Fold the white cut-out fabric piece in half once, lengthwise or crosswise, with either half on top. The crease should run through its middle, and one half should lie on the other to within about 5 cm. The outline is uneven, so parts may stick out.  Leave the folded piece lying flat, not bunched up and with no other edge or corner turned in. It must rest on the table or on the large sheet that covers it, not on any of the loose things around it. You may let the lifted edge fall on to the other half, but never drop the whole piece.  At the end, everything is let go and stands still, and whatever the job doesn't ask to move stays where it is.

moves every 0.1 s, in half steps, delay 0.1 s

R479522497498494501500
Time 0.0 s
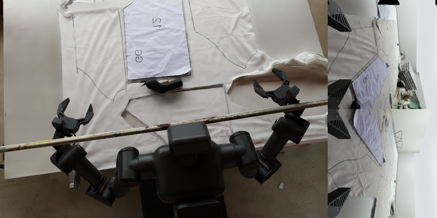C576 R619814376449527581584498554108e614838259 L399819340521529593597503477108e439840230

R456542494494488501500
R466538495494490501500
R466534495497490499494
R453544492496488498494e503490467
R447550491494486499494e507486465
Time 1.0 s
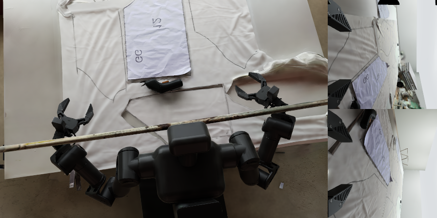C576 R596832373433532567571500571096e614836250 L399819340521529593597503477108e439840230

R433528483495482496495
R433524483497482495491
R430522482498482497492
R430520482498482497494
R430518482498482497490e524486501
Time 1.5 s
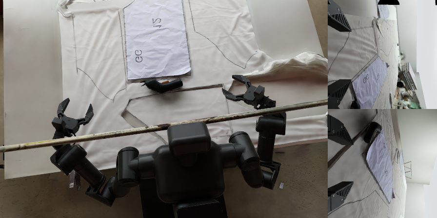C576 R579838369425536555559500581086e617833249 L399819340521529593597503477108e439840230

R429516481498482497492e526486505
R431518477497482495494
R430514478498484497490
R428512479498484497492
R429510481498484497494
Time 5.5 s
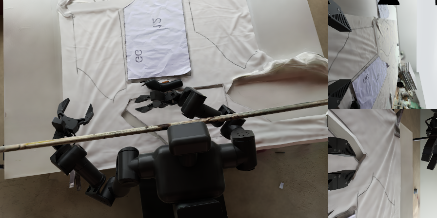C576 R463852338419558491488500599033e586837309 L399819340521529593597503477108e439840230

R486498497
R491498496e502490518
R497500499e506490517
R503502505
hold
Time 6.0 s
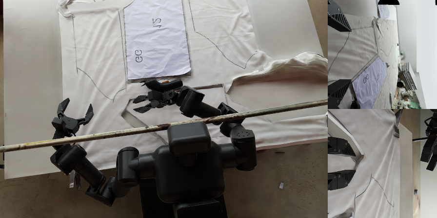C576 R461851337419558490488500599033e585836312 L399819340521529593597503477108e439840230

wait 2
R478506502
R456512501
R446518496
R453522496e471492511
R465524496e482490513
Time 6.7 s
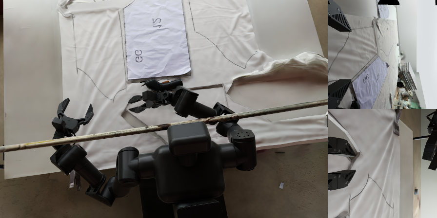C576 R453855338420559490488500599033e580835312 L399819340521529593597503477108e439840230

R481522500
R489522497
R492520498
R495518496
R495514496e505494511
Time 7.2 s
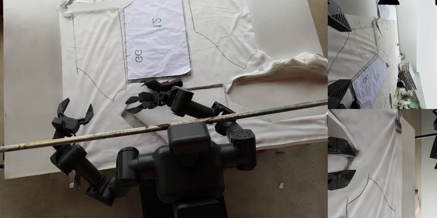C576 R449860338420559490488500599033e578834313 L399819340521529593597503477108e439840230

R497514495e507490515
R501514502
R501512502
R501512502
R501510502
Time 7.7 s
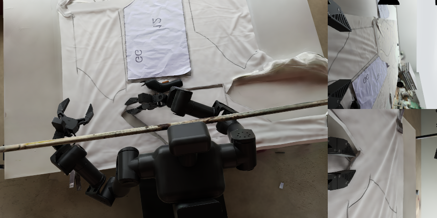C576 R448863337419558490488500599033e579834315 L399819340521529593597503477108e439840230

R502508499499498498467e504494510
R502506499499498498467e504494510
R504508502501500497475
R504510500501500497485
R504508500501500497485
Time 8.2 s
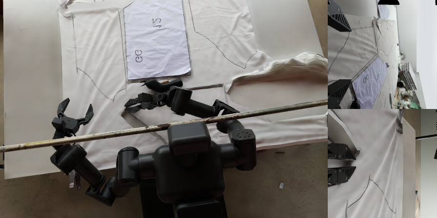C576 R448863337419558489487500599016e580833316 L399819340521529593597503477108e439840230

R504506500499500498485
R504506500
R503506501
R503504501
R502504499
R502504499
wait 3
R503488501500502500509
R503472501
R503452501500500504500
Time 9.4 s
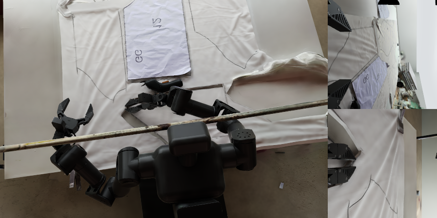C576 R449863337420559489487501599016e580833316 L399819340521529593597503477108e439840230

R500432504502500511500
R505424508502500515500
R510424508501500516500e529490513
R516428507501500516500e533490512
R519428512503500517500
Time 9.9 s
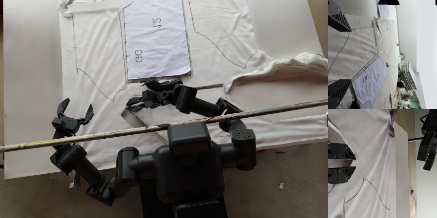C576 R452851337416554488487502599016e583832317 L399819340521529593597503477108e439840230

R510450508503500512500
R499472503501500506500
R494480499
R492480498
R492480498
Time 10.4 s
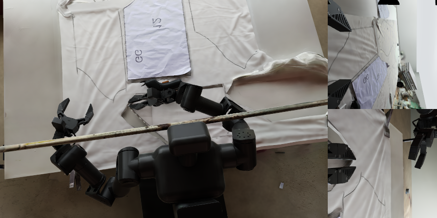C576 R455846338414550489488501599016e587831318 L399819340521529593597503477108e439840230

R492480498
R492482498
R494488499
R497492499
R498494501
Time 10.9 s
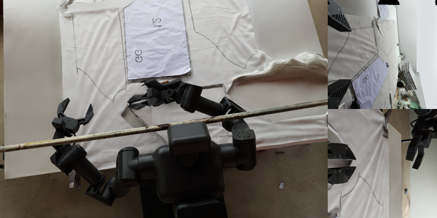C576 R454844338414549489487501599016e587831318 L399819340521529593597503477108e439840230

hold
hold
hold
hold
hold
R517472501500500507500
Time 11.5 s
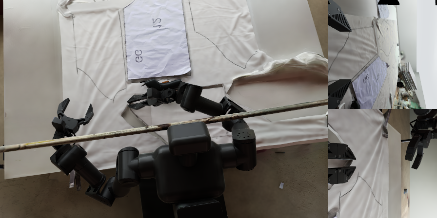C576 R454844338413549489487500599016e588831317 L399819340521529593597503477108e439840230

R533446503498500515500
R553432509497500518500
R563426510497502521500
R567418513498502523500
R567420510496502524500
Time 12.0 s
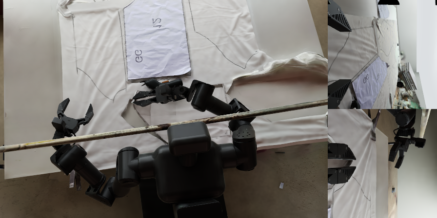C576 R464826339407534487487500599016e597832314 L399819340521529593597503477108e439840230

R571422515496502528500
R575426515496502528500
R583438517494502525500
R587440514495502526500
R581460516497502521500e539508441
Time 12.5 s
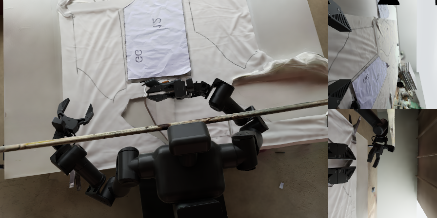C576 R483805341401508486486499599016e611833304 L399819340521529593597503477108e439840230

R571474512496502517500e530508446
R566476511496502517500
R567482510495502515500
R571488512495502515500
R572494514497502514500
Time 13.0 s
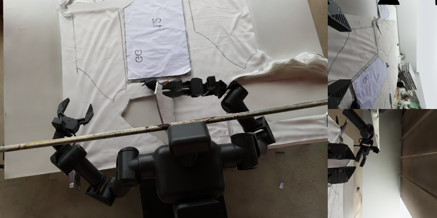C576 R500795344401491487487499599016e619834292 L399819340521529593597503477108e439840230

R572500514496502512500
R572502514496500512500
R572504514496500512500
R573510516495502510500e502504458
R572514514495502510500e498506459
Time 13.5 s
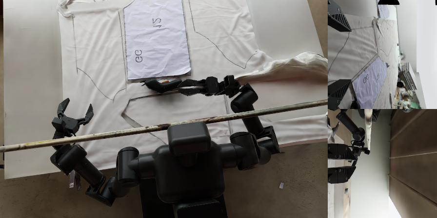C576 R519793346404478486486499599015e624834282 L399819340521529593597503477108e439840230

R572514514496502512500
R571520515496502509500
R571524515495502508500
R571524512497502507500
R570528513
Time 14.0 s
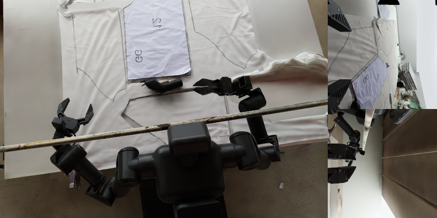C576 R537795348406468487486499599015e624834274 L399819340521529593597503477108e439840230

R567534513
R567536513
R564540512
R561544511498500497500
R560546510
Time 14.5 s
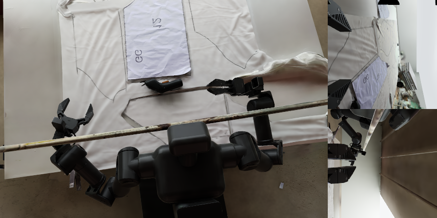C576 R554803351406467487487498599015e627832272 L399819340521529593597503477108e439840230

R558550511497502492500
R553556509498502489500
R547552508499500491500
R532536506499500494500e525480506
R522530505499500491500e530476507
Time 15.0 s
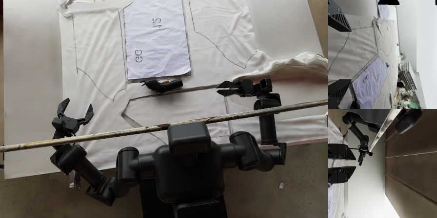C576 R566814353405472487487499599015e629830272 L399819340521529593597503477108e439840230

R519536500499500487500
R519534500498500489500
R517528501499500491500
R513524502500500493500e526476507
R510518501e529474508
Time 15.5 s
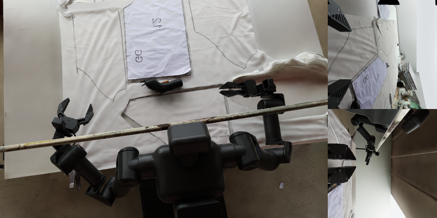C576 R571820354403480488488499599015e633827274 L399819340521529593597503477108e439840230

R509520499497498495500
R507518500497500495500
R506514499
R508514497500500496500e519480504
R509516499e523476507
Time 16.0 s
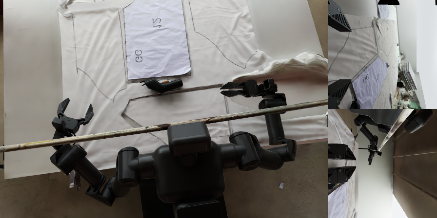C576 R572823354402482488488499599015e637823275 L399819340521529593597503477108e439840230

R506516499497498495500
R502510499
R502504499
R502504499
R501506497
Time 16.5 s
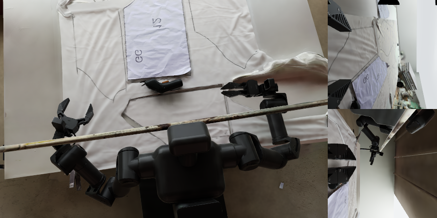C576 R573824354402484487487499599015e639821276 L399819340521529593597503477108e439840230

R501506497
hold
hold
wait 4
R487504498500500496517
R474508495502502492517
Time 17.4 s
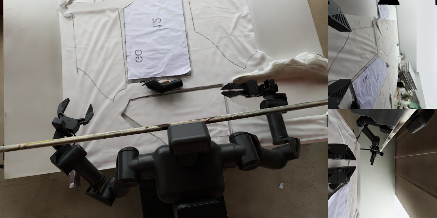C576 R573825354402485488487500599017e640820275 L399819340521529593597503477108e439840230

R452512487503502486514
R439516486503502482506e518480487
R435514482503502482500e517480489
R431516479503502482500
R438516480500500486500
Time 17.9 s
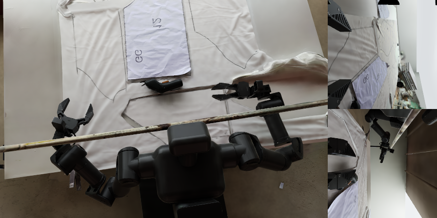C576 R560830352400500491491500600031e642817273 L399819340521529593597503477108e439840230

R438514480500500486500
R433516483502500485500
R432514481502500485500
R431512484502500485500
R428510483502498485500
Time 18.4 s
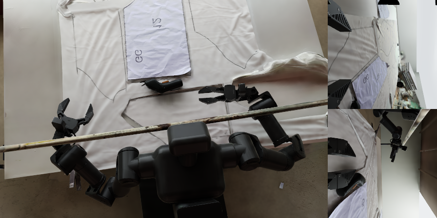C576 R543835349401515494494501600031e644815273 L399819340521529593597503477108e439840230

R428508483503498486500e492510517
R428508483503498486500e488516519
R428506486503500489500
R429504485503500489500
R427504484503498489500
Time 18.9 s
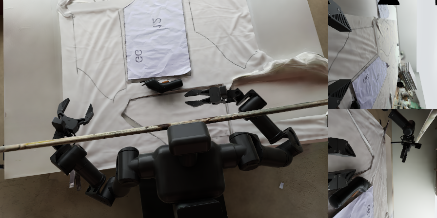C576 R526841345405529494494501600031e642817279 L399819340521529593597503477108e439840230

R425504485504496491500
R426502487504498491500
R426502487504498491500
R423500486504496491500
R424500488502496492500
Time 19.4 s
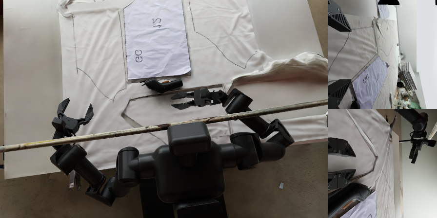C576 R509845342409541494494501600031e634823288 L399819340521529593597503477108e439840230

R424498488503496493500e437538542
R423500486503496493500e431536541
R422498485503496493500
R423498486503496493500
R423500486503496493500
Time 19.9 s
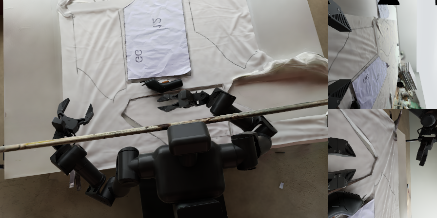C576 R491849339413549493492501600031e619831299 L399819340521529593597503477108e439840230

R427502489503494493500
R424502488503494493500
R425504490503496493500
R430500487501494494500
R455498492
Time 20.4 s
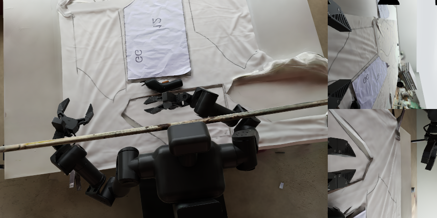C576 R474852336417556490489501599031e602834309 L399819340521529593597503477108e439840230

R463496497502496499500
R463500497
R462498495502498499500
R469500496
R475496497502498499500
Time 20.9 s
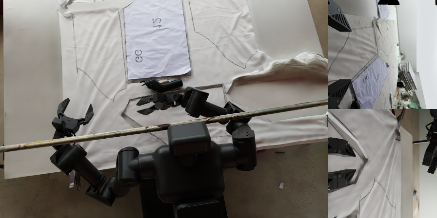C576 R465853335419557489487500599031e593834313 L399819340521529593597503477108e439840230

R480496498
R483494499
R486496500502498499500
R486496500
R486496500
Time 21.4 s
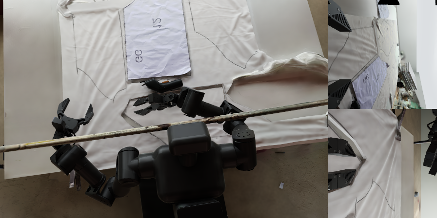C576 R461853334420559488486500599031e589834314 L399819340521529593597503477108e439840230

R486496497
R489494497
R493494500e498490515
R497496502e500490514
R499496506
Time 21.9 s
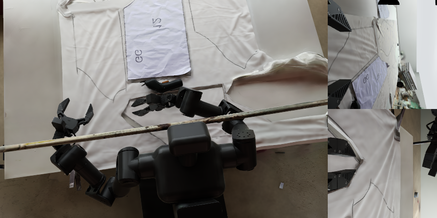C576 R459853333420559488485500599031e587833315 L399819340521529593597503477108e439840230

R498496504
R498496501
R497496499
R497496499
R497496499
hold
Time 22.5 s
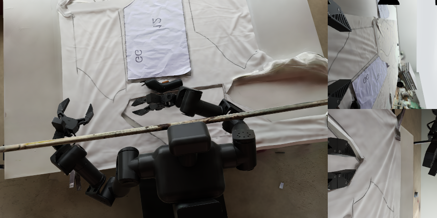C576 R459853334420559488485500599031e587833316 L399819340521529593597503477108e439840230

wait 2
R479512497
R459526490
R471522492
R480524494
R479530497
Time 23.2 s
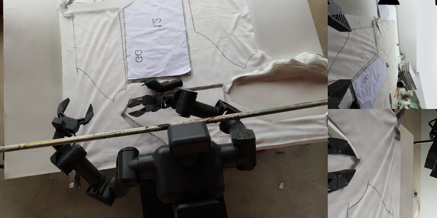C576 R453856333420558488485499599031e583833315 L399819340521529593597503477108e439840230

R481532493e492496505
R490530495e500494507
R498528501
R504522502
R504516502
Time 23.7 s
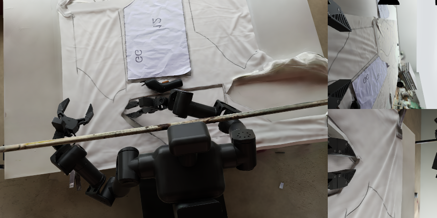C576 R449862332420558488485499599031e582833316 L399819340521529593597503477108e439840230

R506516501
R511514498
R514510496e515494509
R514510496e515492512
R515510498
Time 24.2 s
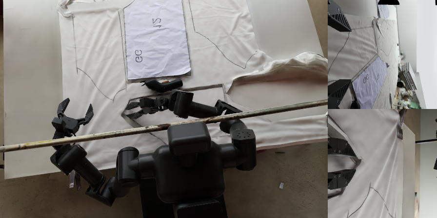C576 R450863331419558488485500599032e584833316 L399819340521529593597503477108e439840230

R515510498
R515510498
R512510497
R508510497
R506510499
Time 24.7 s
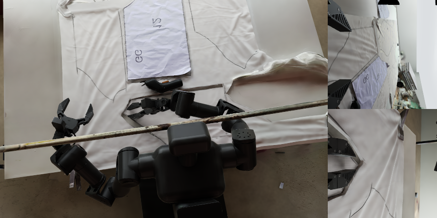C576 R452863330419558488485499599032e586832317 L399819340521529593597503477108e439840230

R507508500
R507508500
R506508499
R504508500
R504508500
R503506501
R503506501
R503506501
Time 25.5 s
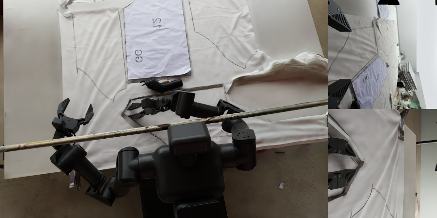C576 R452863330419558488485499599032e586832316 L399819340521529593597503477108e439840230

R503504501
R503504501
R503504501
R501504502
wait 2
R503504501
R503506498
R508506495
R512506493
R508498495
R505490497
R492480503e488488519
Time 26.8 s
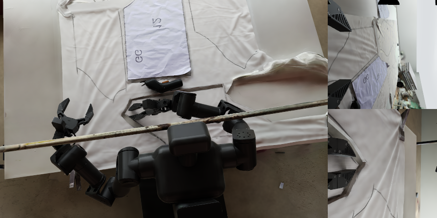C576 R454863329420558488485499599032e587832316 L399819340521529593597503477108e439840230

R480470505e477484524
R475470509
R474472504
R478476502
R478476502
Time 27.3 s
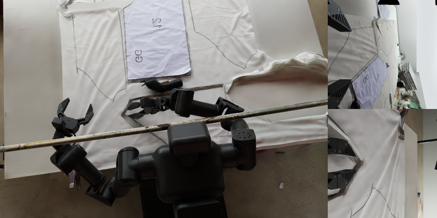C576 R452862331421560488486501599032e584831319 L399819340521529593597503477108e439840230

R478476502
R478476502e487486517
R482478502e490486518
R486478504
R489482502
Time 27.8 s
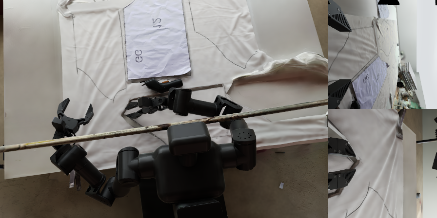C576 R450861331421560488485501599032e582829321 L399819340521529593597503477108e439840230

R489482502
R491482501
R491480501
R492484498
R493488500
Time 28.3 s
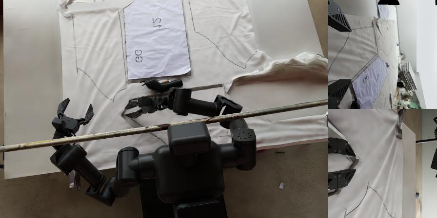C576 R449860331420559488485500599032e582829321 L399819340521529593597503477108e439840230

R496494498
R497496499
hold
hold
hold
